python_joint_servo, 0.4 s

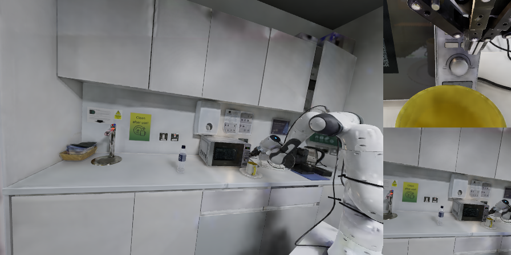R joints 18 13 -41 -129 -45 189 51, 660 -189 137, 68 -28 -68, -37 -93 1, 0. Camera -28 909 466, 86 -50 -10, -49 -86 11
arm.servo_j([0.307, 0.221, -0.716, -2.255, -0.789, 3.302, 0.882])
arm.gripper.move(0.000)

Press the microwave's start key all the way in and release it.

arm.servo_j([0.316, 0.203, -0.724, -2.270, -0.802, 3.293, 0.885])
